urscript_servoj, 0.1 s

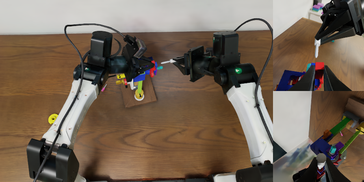R joints 7 92 89 -43 -34 86, 415 -107 299, 51 61 -60, -68 -15 -72, 11. L joints -17 101 87 -21 58 18, 399 -16 311, 19 -93 -30, -95 -25 20, 12. Camera 50 42 932, 38 -1 -93, -3 -100 0
servoj([0.1227, 1.6121, 1.5611, -0.7503, -0.5855, 1.4941]) # right
rq_move(224) # right
servoj([-0.2986, 1.7547, 1.5216, -0.3747, 1.0103, 0.3128]) # left
rq_move(222) # left

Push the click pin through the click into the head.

rq_move(255) # right
servoj([-0.3087, 1.7365, 1.5172, -0.3453, 0.9946, 0.4846]) # left
rq_move(255) # left
